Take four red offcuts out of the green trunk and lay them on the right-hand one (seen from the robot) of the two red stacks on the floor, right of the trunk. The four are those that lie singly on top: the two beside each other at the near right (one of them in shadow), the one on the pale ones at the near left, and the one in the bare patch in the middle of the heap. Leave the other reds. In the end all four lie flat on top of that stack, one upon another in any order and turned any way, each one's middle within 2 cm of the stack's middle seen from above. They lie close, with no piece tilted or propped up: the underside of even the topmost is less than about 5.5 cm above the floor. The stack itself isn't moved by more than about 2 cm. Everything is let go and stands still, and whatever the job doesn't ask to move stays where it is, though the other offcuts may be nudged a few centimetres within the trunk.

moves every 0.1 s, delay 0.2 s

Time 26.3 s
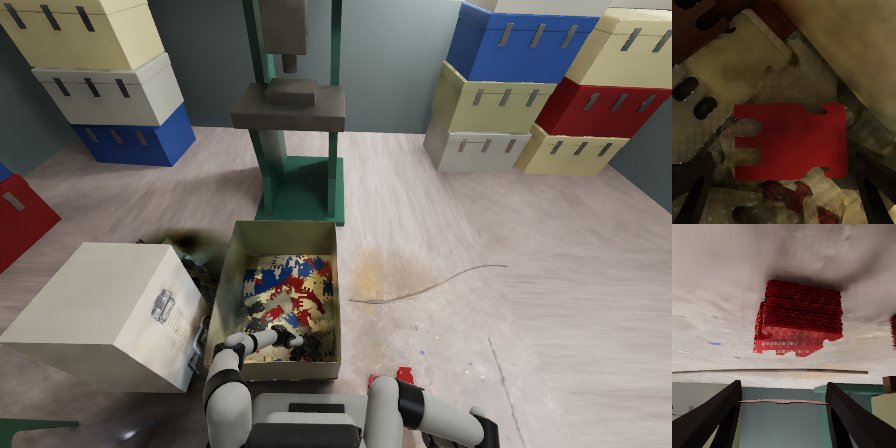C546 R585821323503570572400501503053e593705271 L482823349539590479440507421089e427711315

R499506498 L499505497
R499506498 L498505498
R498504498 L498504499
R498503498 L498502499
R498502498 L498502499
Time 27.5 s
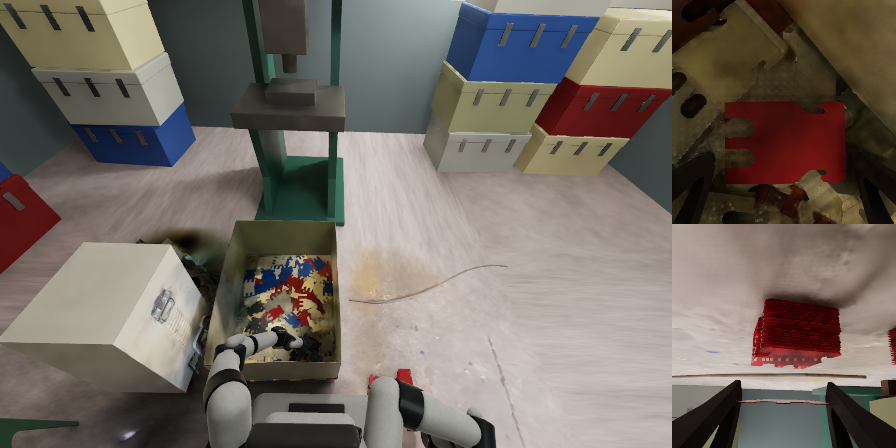C546 R585824322502570571400500502053e592708271 L481825348538590479440506420089e428712315

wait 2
R501502500501500501490 L500501500501499501500
R501504500 L500502500
R500506499 L501503500
R498506499 L500504500
R498505500 L501504499501500501500
R499504500 L502504499
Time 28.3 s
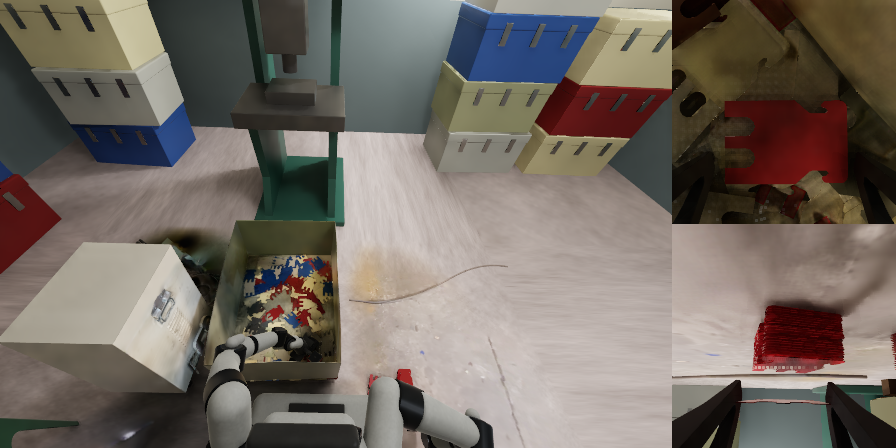C546 R585826323501569572400499502053e591710271 L481826348537591480440506420089e428712315

R500503500 L501502502501499500495
R500502500 L502501501501499500495
L501501500501499500493
L501501501
L501501502
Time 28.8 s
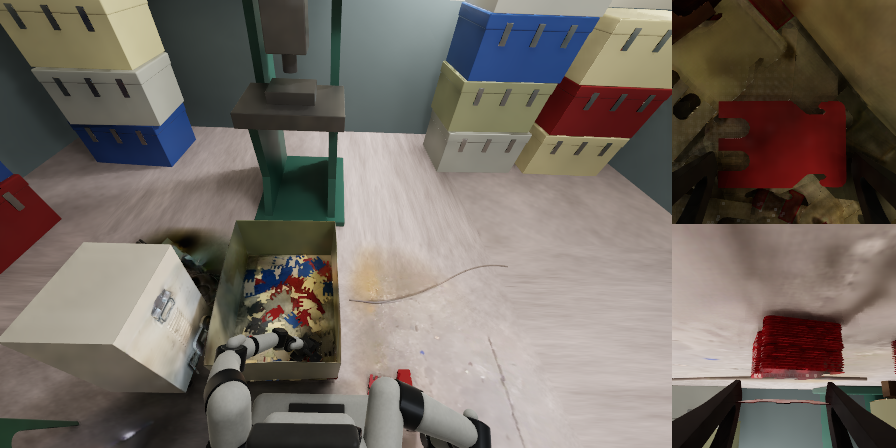C546 R585827323501569572400499502053e591711271 L481827348537591480440507420084e428713315

L501501502
L501501502
L501501503
R499500500500500500520 L501501502501499500484
R500500500500500500520 L502501502501499500484
R500500500500500500514 L501500503501499500489
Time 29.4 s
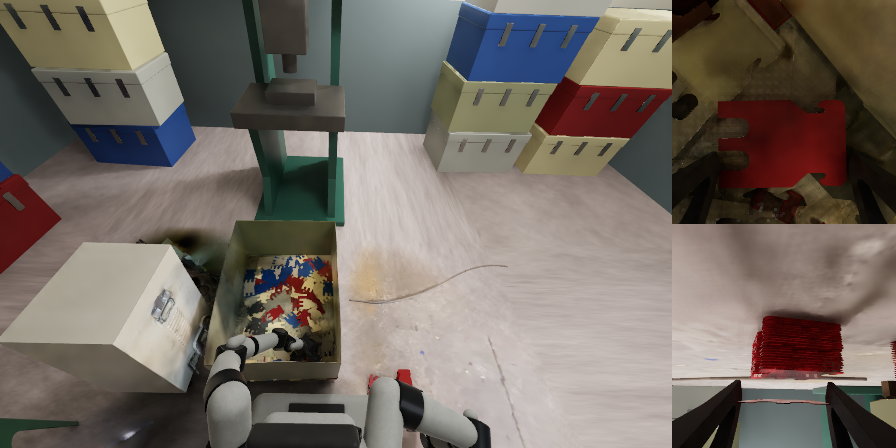C546 R585827323501569572400499502057e591711271 L481827348536591480440506420079e428713315

L502500503501499500489
L502500502501499500489
L502500502
R500495500500500500519 L501494503500500499490
R500489500500500500519 L499489503499500499490
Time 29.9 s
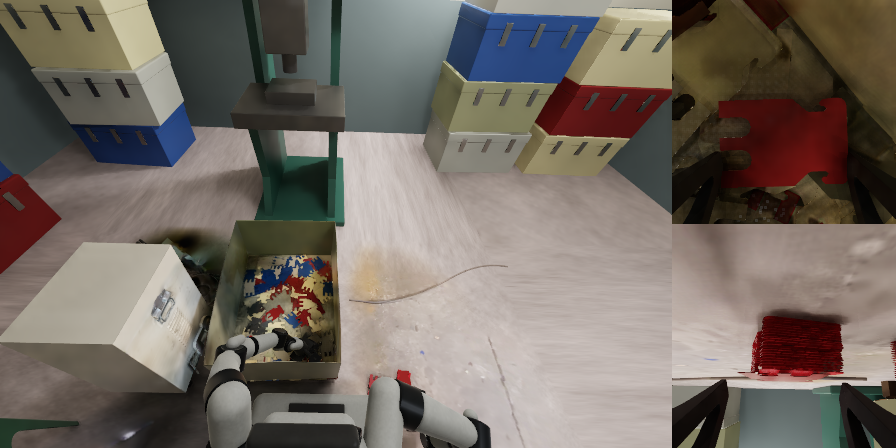C546 R585827323501569572400499502071e591711271 L481827348536591480440506420078e428712315

R499485500500500500511 L499485502498501498490
R503484501 L497483504497501498490
R505489502 L495489503
R502495502 L497495501
R500498501 L500497500
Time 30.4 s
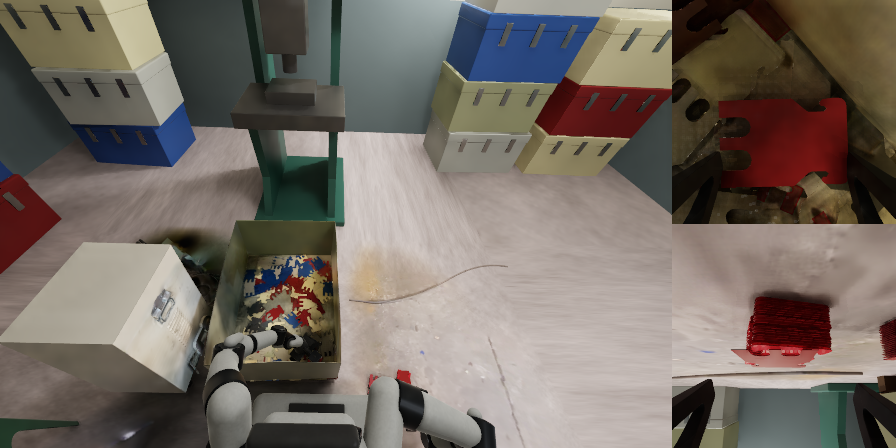C546 R584822322500569572400498502088e592708270 L481823348537590477439505421078e427711315

R500498500 L501497501
R500498500 L500497501
L500498500
L500498501
hold
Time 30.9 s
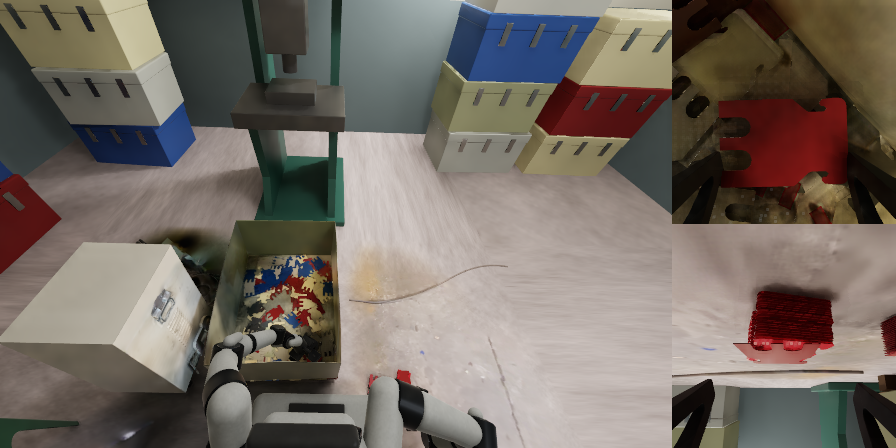C546 R584822322500569572400498502088e592707270 L481822348538589476439505421078e427709315

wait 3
L499494506501500501490e500496502
L498479522501500502490e501485506
L497455545502500504490e504471512
L497431561503501506490e507456516
L501406572505501506490e510443516
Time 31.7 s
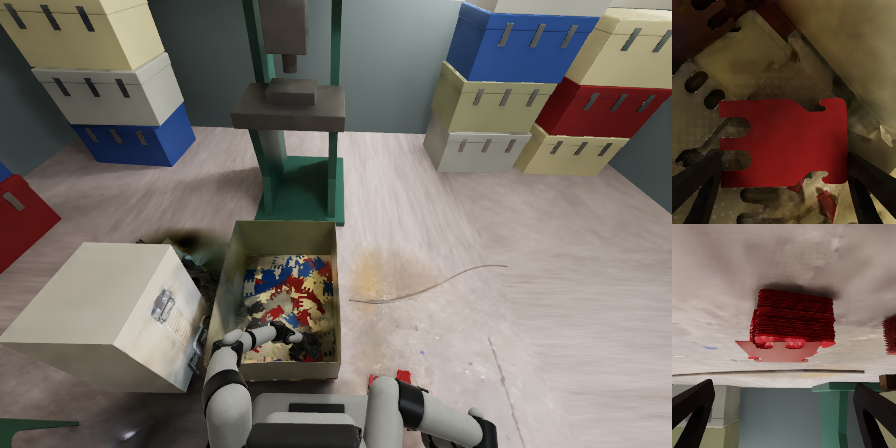C546 R584822322500569572400498502089e592707270 L479811357534591475438501421078e428700318

L509386571506502505490e513435513
L514375560505503505490e516431507
L519371544504504505490e519431501
L523373528504506504490e520434494
L523384514504507504490e520441489
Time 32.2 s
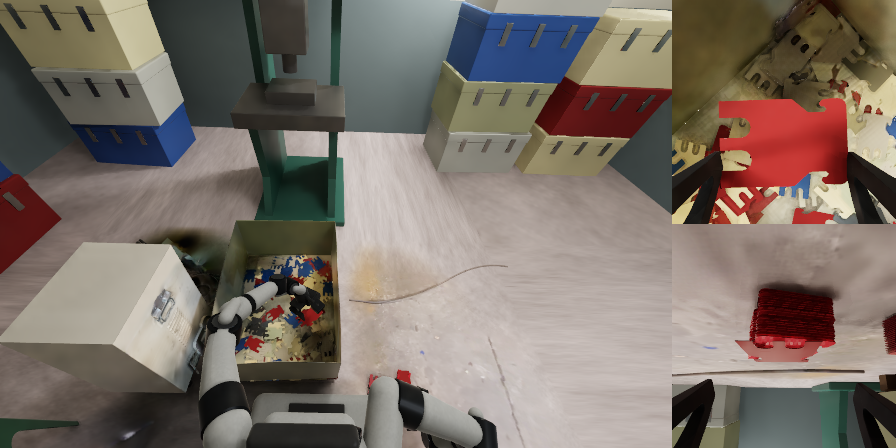C546 R584822322500569572400498502089e592707270 L483760383526594478435500424078e432675321

L520403502503506504490e517451487
L518426496503505503490e514463487
L512457495502503502490e509479492
L506483498e504492497
L503499499
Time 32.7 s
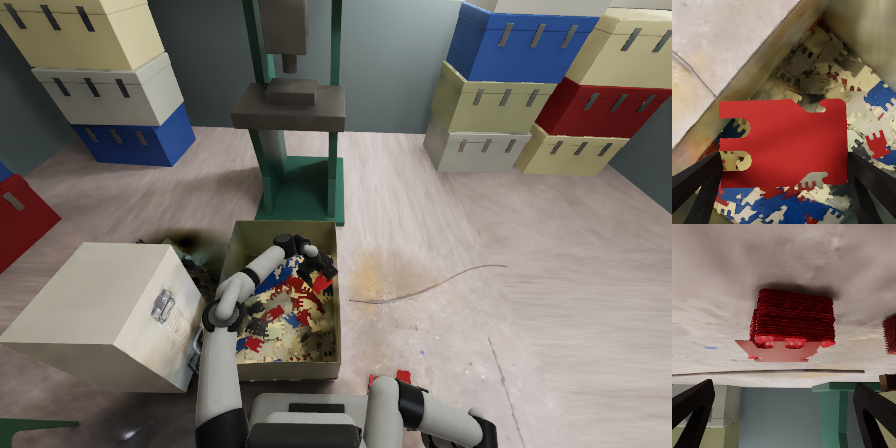C546 R584822322500569572400498502089e592707270 L491715385519596481429500430078e439653317

L501503499
L501503500
L501503500
L501503500
hold
hold
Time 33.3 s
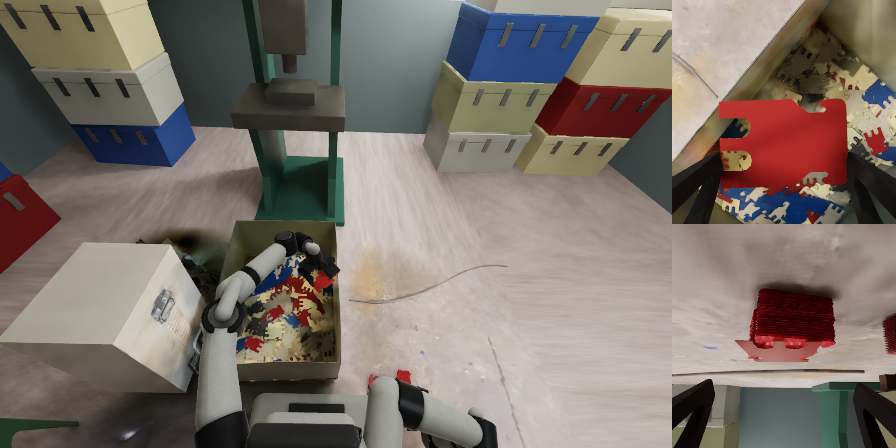C546 R584822322500569572400498502089e592706271 L492715384519596480428500430078e440651316

hold
R498498506e500499501
R492492520501499502500e500495505
R484482541502498503500e501491510
R475468562504496505500e501485514
R464452578506493507500e501479517
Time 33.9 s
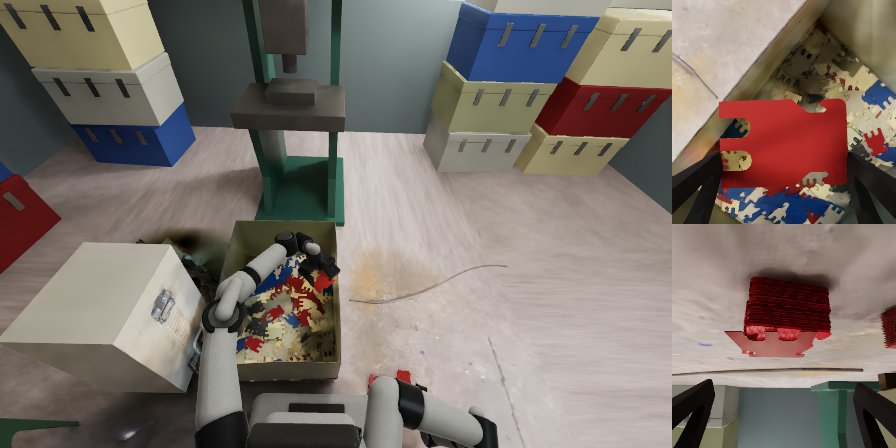C546 R582819328499570572400497501089e593704273 L492715384519596480428500430078e440651316

R456438585507490507500e500475519
R445424585507488507500e499470520
R435410580507485507500e498467519
R428399569507481506500e497463517
R426392554507479504500e496461514
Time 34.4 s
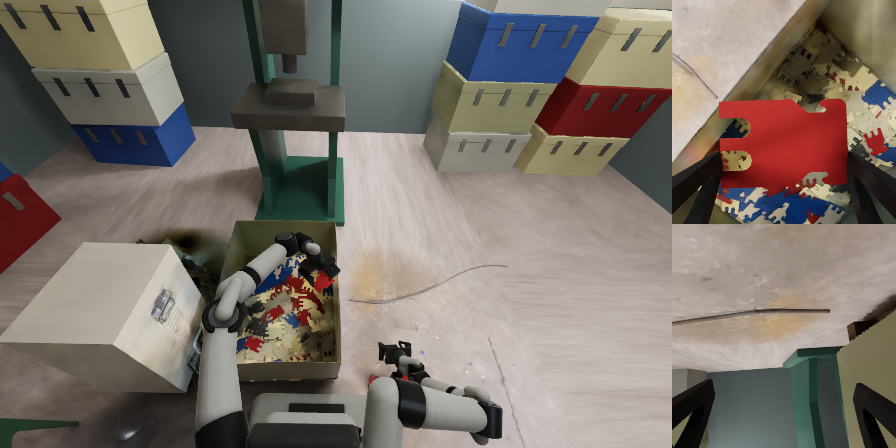C546 R559788367479562576402487484089e593691280 L492715384519596480428500430078e440651316

R424391535506478501500e495460510
R426394517506477499500e494460506
R431403500506477496500e493462503
R440417487505479494500e493465500
R448431479503482494500e493470498
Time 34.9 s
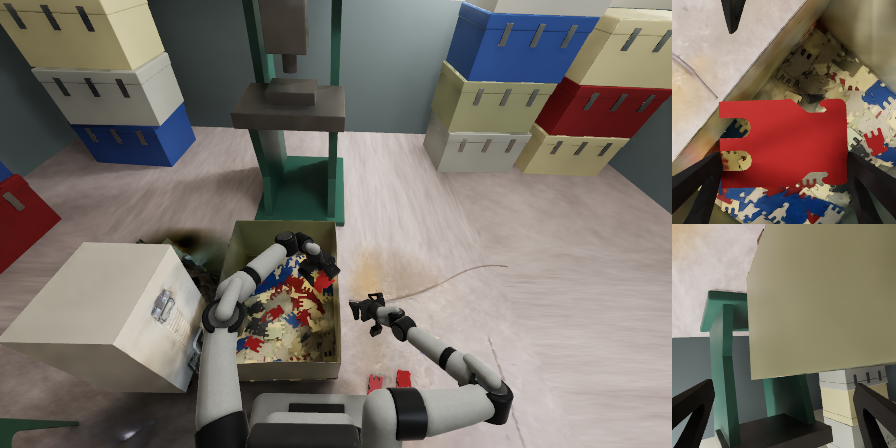C546 R524737382452556568415491448089e590672285 L492715384519596480428500430078e440651316

R459446478503485494500e494476498
R471462481502488494500e495482498
R483479487501492496500e497489499
R492492494500496499500e498496500
R497499497
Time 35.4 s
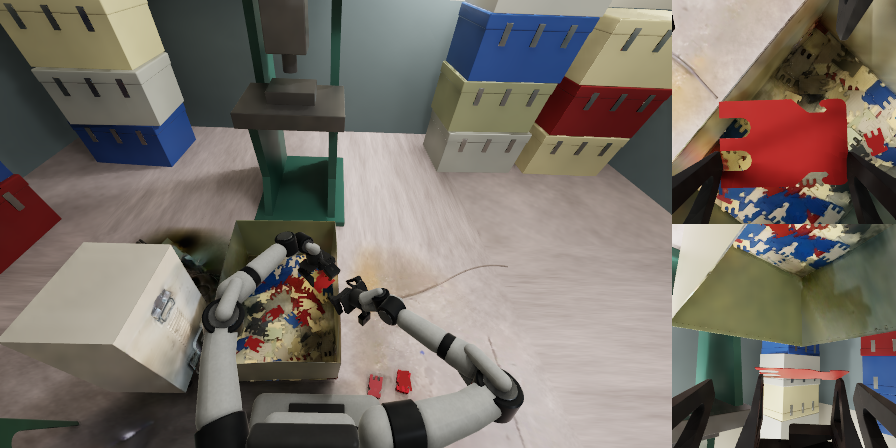C546 R506712373444558559429502430089e588661284 L492715385519596480428500430078e440651316

R498501498
R498501498
R498502498
R498502498
hold
hold
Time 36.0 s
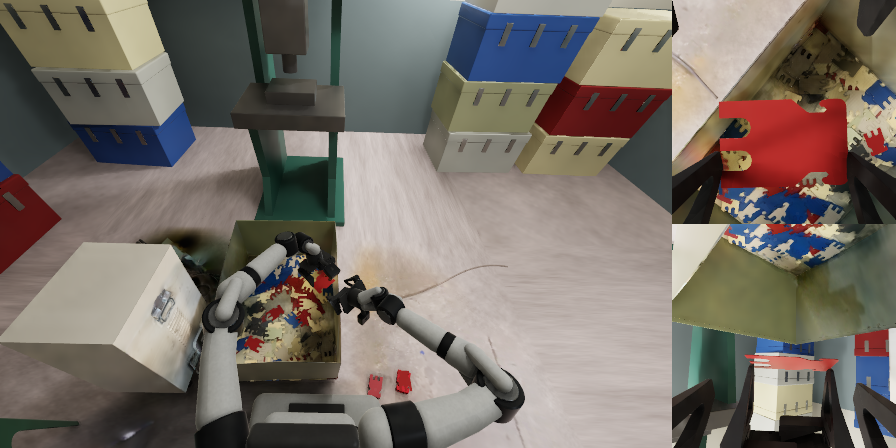C546 R505712373443558558430502429089e587660284 L492715385519596480428500430078e440651316

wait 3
L503498498
L505497496
L507496494
L507494495
L506493496
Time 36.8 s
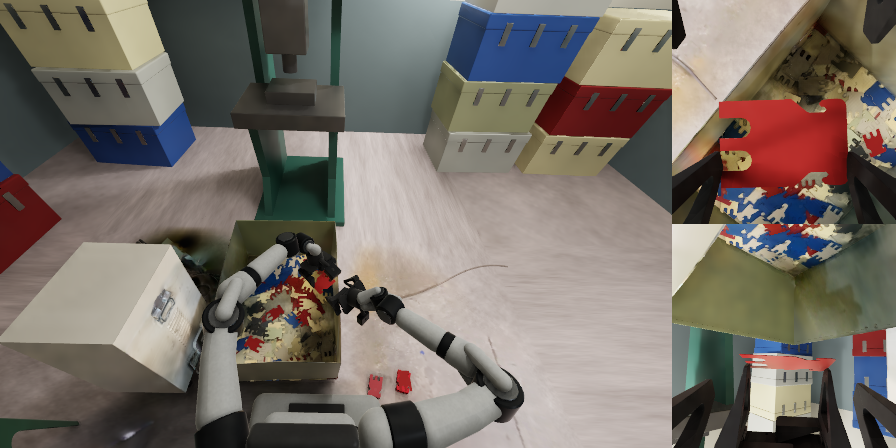C546 R505712372443558558430502429089e587660284 L494715383518596480428499430078e440651316

L504495497
L504496497
L504496497
L504496496e506494497
L504496497e506493496
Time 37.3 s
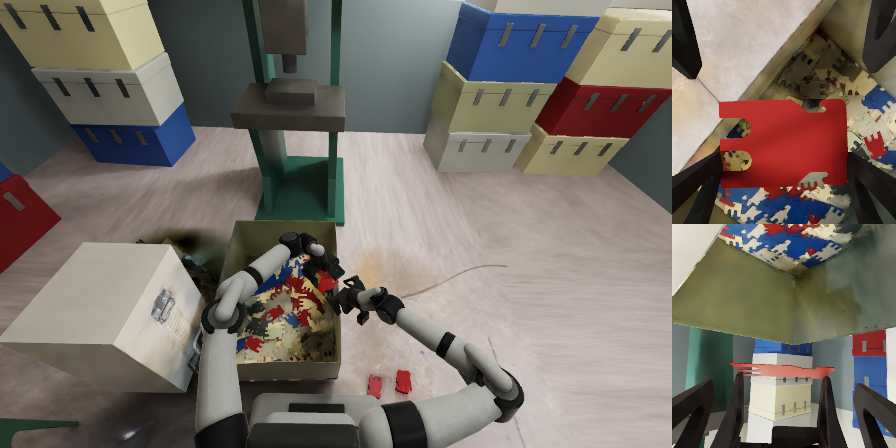C546 R505712372443558558430502429089e587660284 L496714382518596480428499431078e440649315

L504494498
L506494497
L506494497
L506495496
L505495496
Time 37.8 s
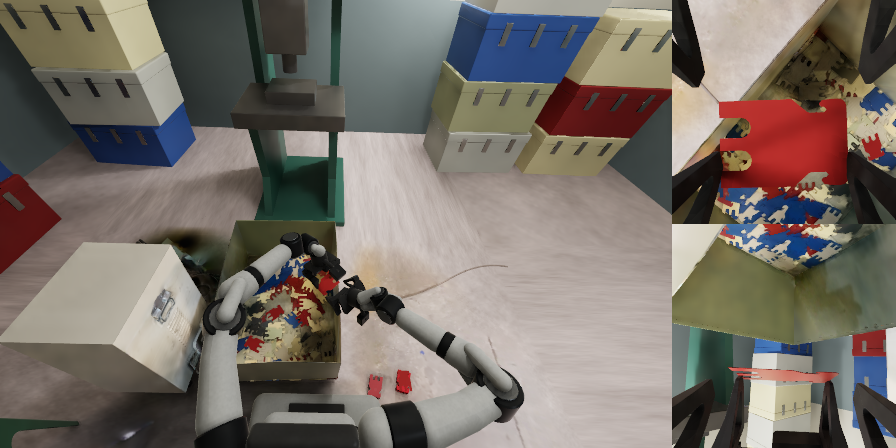C546 R505712372443558558430502429089e587660284 L497713381518596480429499430078e441648314

L504496497
L504497497
L503497497
L502497498
L501497499e505497498
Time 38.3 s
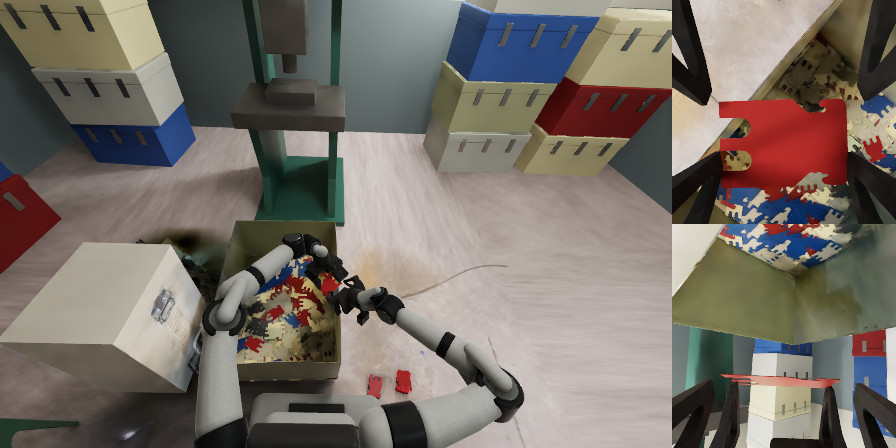C546 R505712372443558558430502429089e587660284 L499712379519596480428500431078e442647313

L501498500e505497499
L501497501
L502497500
L501498500
hold
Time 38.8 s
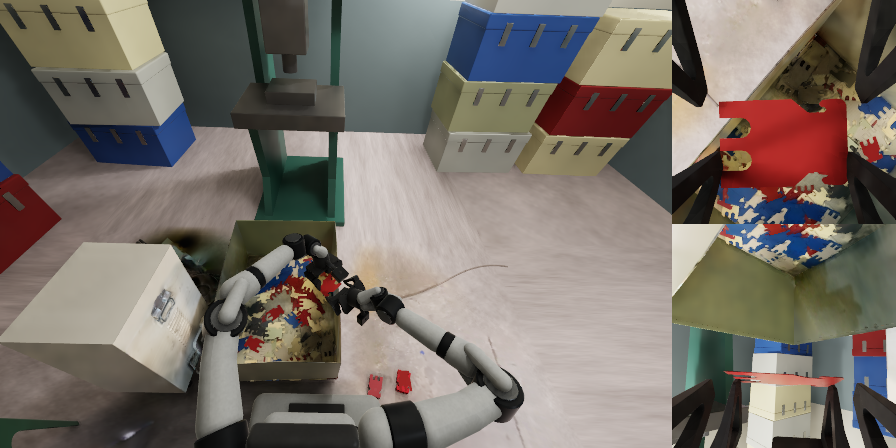C546 R505712372443558558430502429089e587660284 L498712379518596480429499430078e443646313

hold
hold
hold
hold
hold
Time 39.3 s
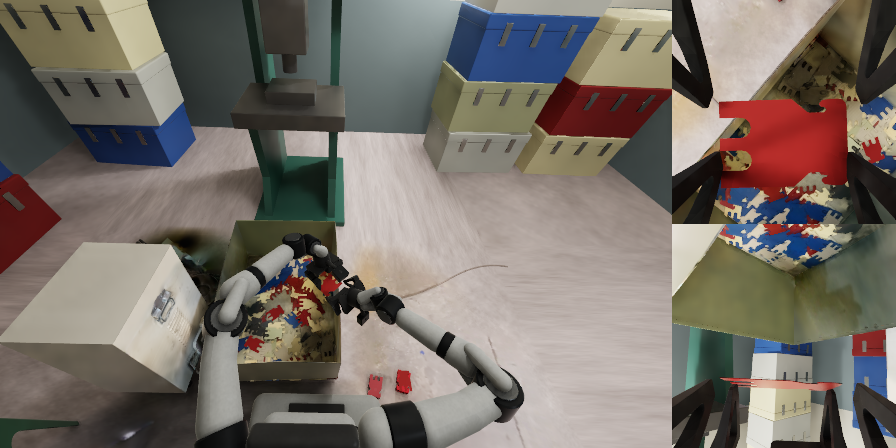C546 R505712372443558558430502429089e587660284 L499711379519596480429500430078e443646313

hold
L501500498
L502499496499500501490
L502498496
L501500496
L501501495
L501500495
L501500496
L501500496
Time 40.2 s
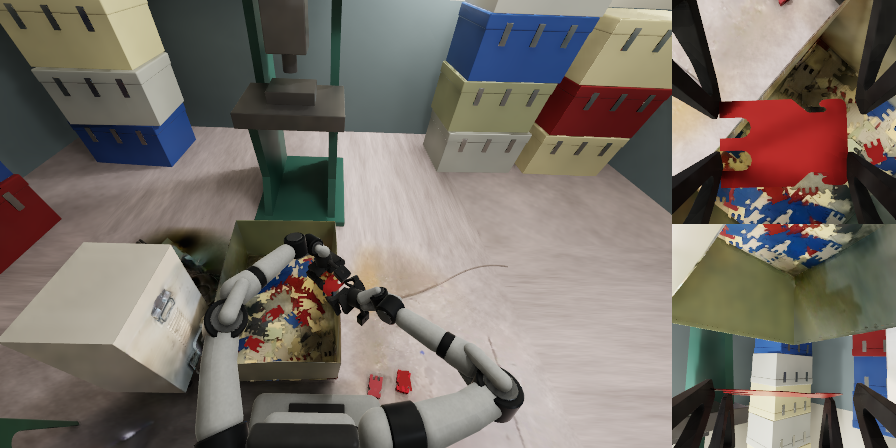C546 R505712372443558558430502429089e587660284 L501710378519596480428500431078e443645312

L501500496
L501500496
L501499497
L500500496
R500500500500500500460 L499501498
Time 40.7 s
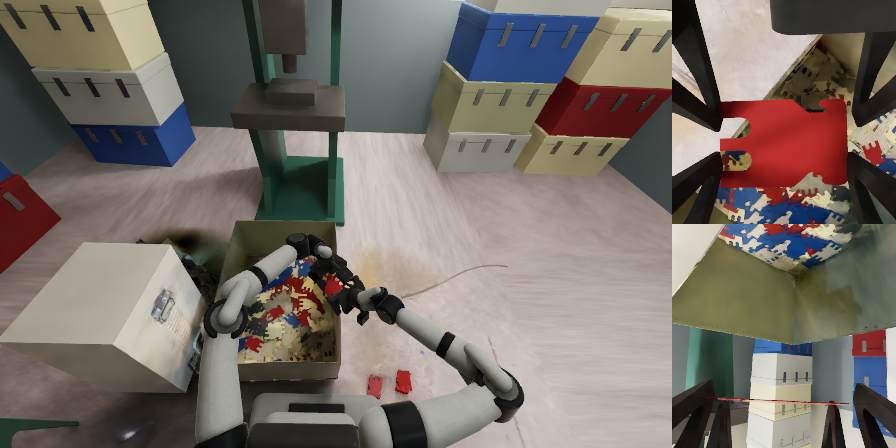C546 R505712372443558558430502429089e587660284 L502709376519596480428500431078e444644311

R500500500500500500460 L498502499e504497498
R499499499500500500466 L498502500e504498498
R500499500500501500466 L498501502
R500500500500500500466 L498501502
L497501502
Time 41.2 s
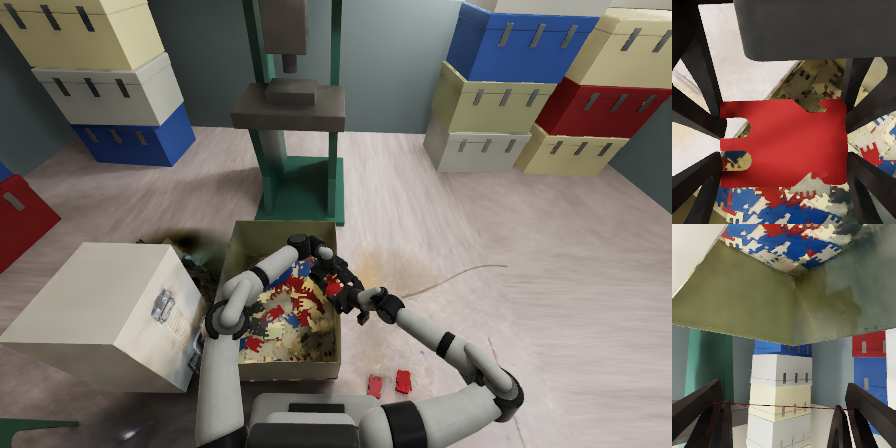C546 R505712372443558558430502429078e587660284 L503709375519596479428499431078e445643311

L497501501
L498500501
hold
L499500501500499500514
L499500501500499500513
L500500501500499500510
L501501498
hold
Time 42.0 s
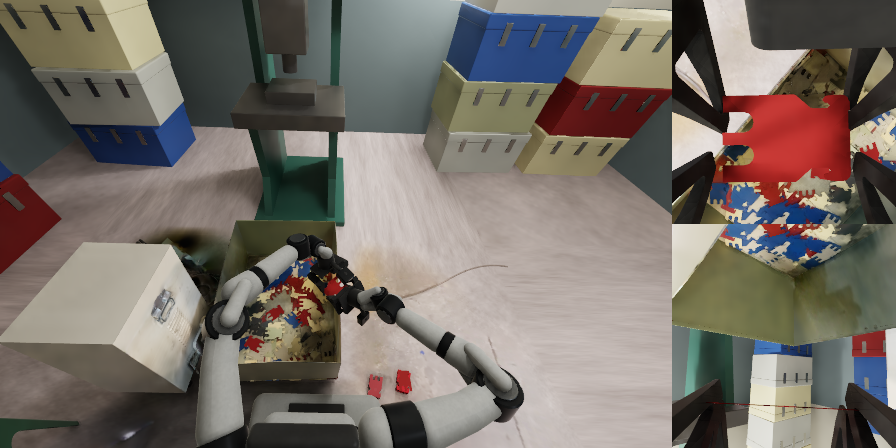C546 R505712372443558557430501429078e587660284 L502709376519596480429499430089e445643311

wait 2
L498488502
L496477504
L497481504
L502490501
L502498498
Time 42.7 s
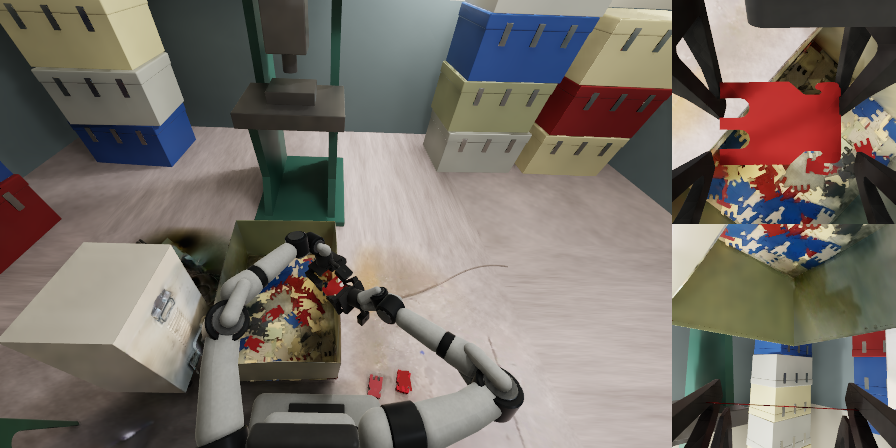C546 R505712372443558557430501429078e587660284 L500704377518596480430498429089e445642310

L502499498
L502499498
L501499498
L501499498
hold
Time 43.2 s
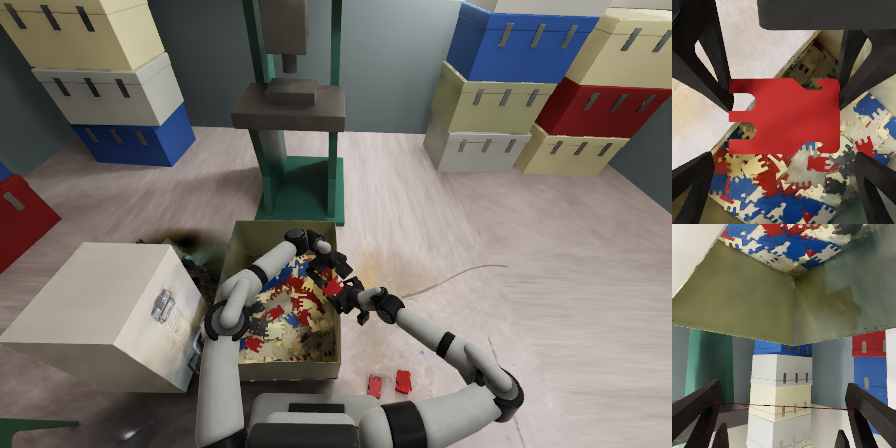C546 R505712372443558557430501429078e587660284 L501704377518596480429498429089e445642310

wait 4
R503504503500502501490e501502500
R514518510499506503490e502508501
R531539520497511505490e505517502
R552566525494517506490e507526503
R568588521493522505490e508533502
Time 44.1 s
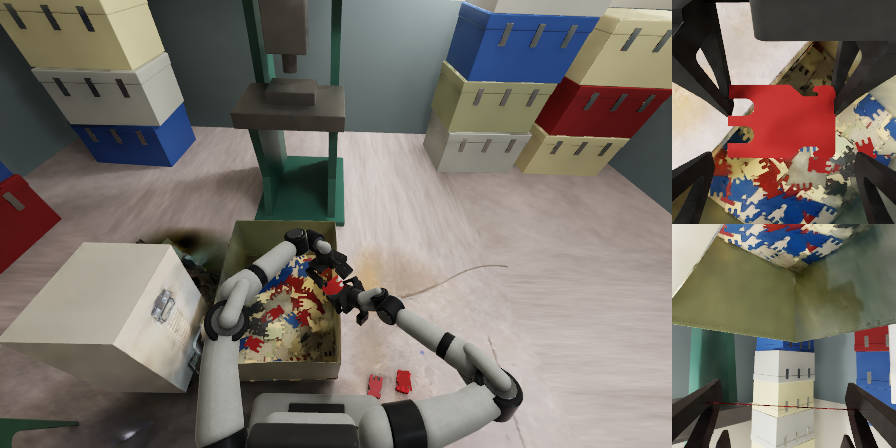C546 R508717376443556560426497432078e588664284 L501704377518596480429498429089e445642310

R580606508492524503490e508538499
R588620489491524501490e508541495
R593627465491523498490e507542491
R557581469493514497490e504525493
R553575456493512496490e503524491
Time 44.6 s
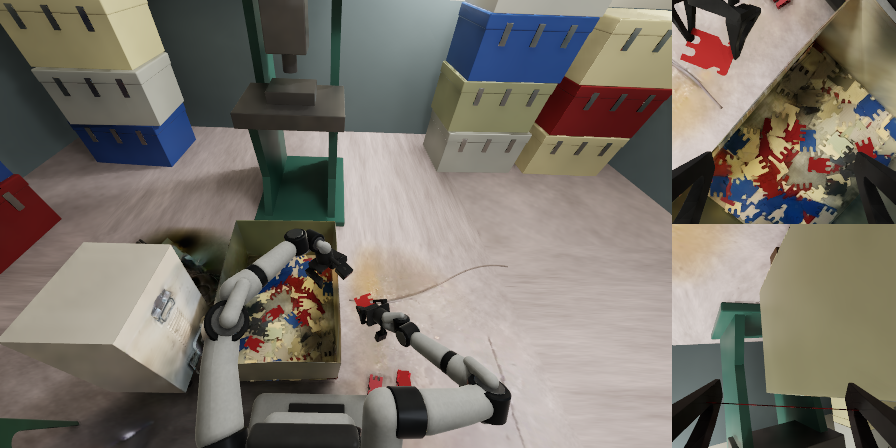C546 R546767377465559572407486466078e591680284 L501704377518596480429498429089e445642310

R564575448497513494490e503528488
R577598415491514490490e503534484
R546568430490507494490e502521488
R534545443494505495490e501517489
R537531454500505494490e500516489
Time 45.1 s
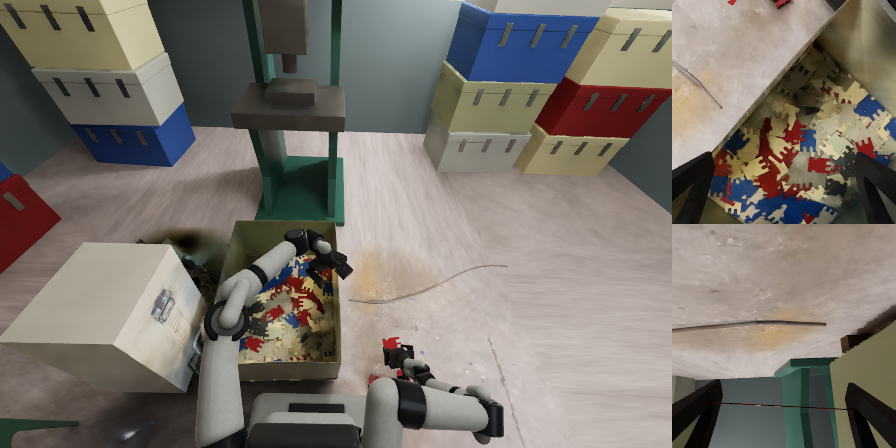C546 R573808344485573566401492487078e593694278 L501704377518596480429498429089e445642310

R536539437495504493490e500517488
R520532445493502496490e500512491
R510510481e500504496
R507497505
R505498504
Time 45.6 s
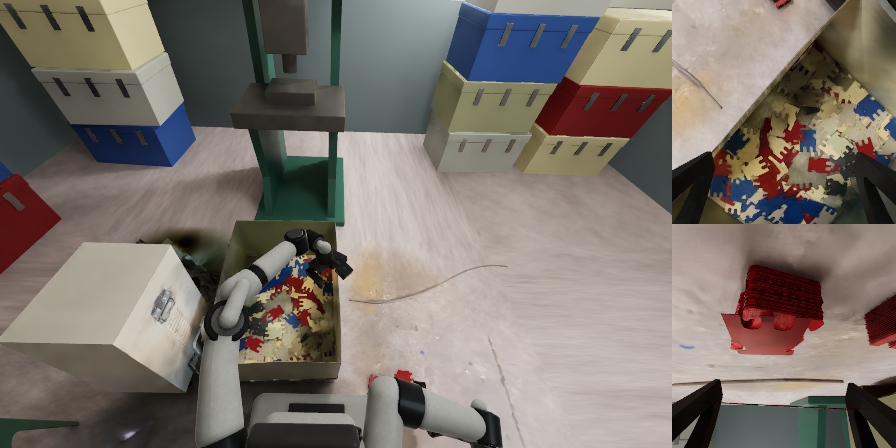C546 R583819326492575565400497491078e593700274 L501704377518596480429498429089e445642310

R504499500
R505499500
R504499500
R504499500
R504500500
R503500501
hold
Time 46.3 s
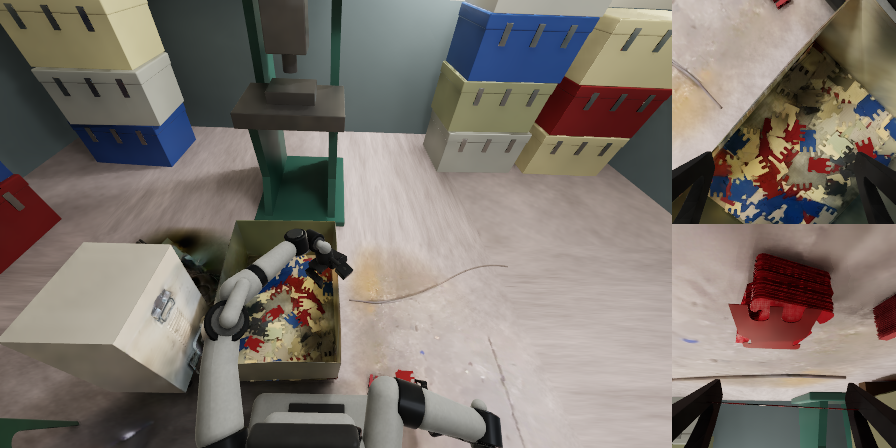C546 R584818326493575566400498491078e593700274 L501704377518596480429498429089e445642310

hold
hold
L501501503e500502502
L504504512502498497500e499508507
L505508524504495493500e497515512
L503514537505490490500e494523517
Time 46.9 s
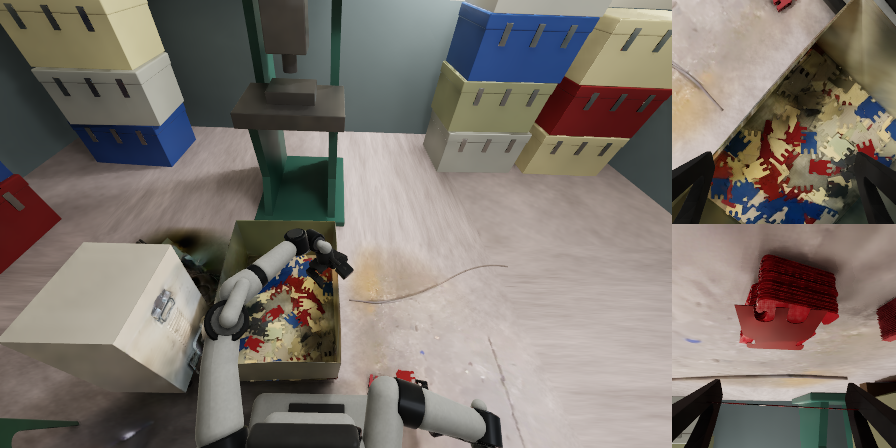C546 R584818326493575566400498491078e593700274 L502703378520596480429500430089e444644312

L499520547504486487500e493531521
L492528555504482486500e492538523
L482539561504477485500e490545523
L471552562502473485500e489551521
L456568559499469487500e490556518
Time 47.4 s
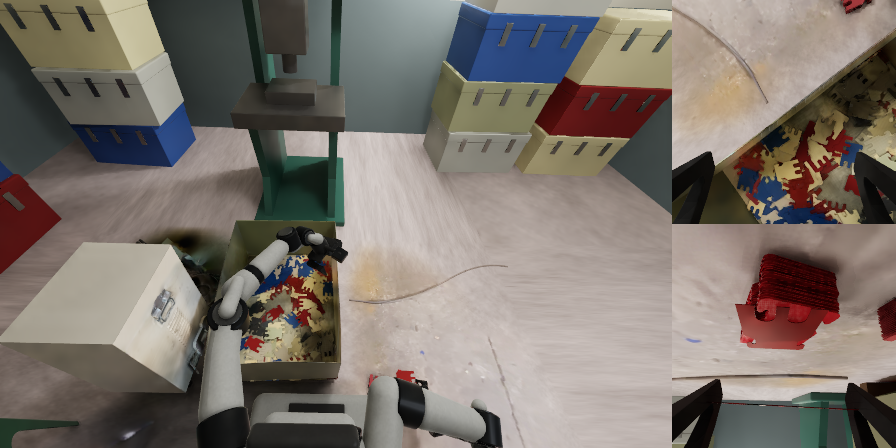C546 R584818327493575566400498491078e593700274 L500713406549587501457525414089e440662321

L441587552497466490500e490560514
L430604537494465493500e490563508
L423618518491465495500e491563503
L421628497489466498500e493561498
L425630476487469501500e494557493
